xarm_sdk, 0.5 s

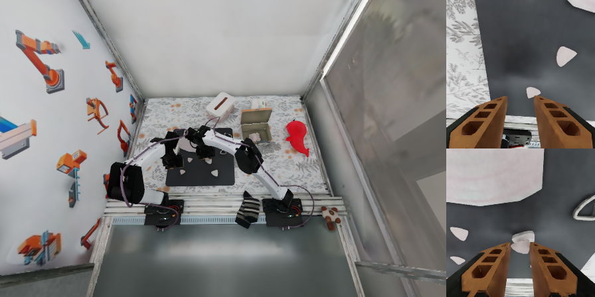R 266 90 36, -1 0 -100, 1 -100 0, 26. L 207 259 48, -1 0 -100, 11 -99 0, 38. Camera -177 -15 954, 48 1 -88, -1 -100 -2
right.set_servo_cartesian([265.9, 90.1, 36.3, 179.9, 0.3, 0.7])
right.set_gripper_position(226)
left.set_servo_cartesian([207.4, 258.8, 47.7, -180.0, 0.3, 6.6])
left.set_gripper_position(331)

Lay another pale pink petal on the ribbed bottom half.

right.set_servo_cartesian([310.3, -27.5, 116.6, 185.4, -4.5, -34.8])
right.set_gripper_position(201)
left.set_servo_cartesian([198.2, 231.4, 20.1, -179.7, 0.2, 6.9])
left.set_gripper_position(327)
